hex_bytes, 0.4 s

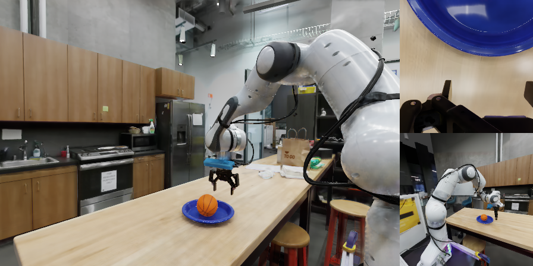R 123 340 919, 0 100 0, -85 0 52, 88. Camera 392, 0 6 100, 100 -3 0

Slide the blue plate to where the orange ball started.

7FB7FB809800800800002
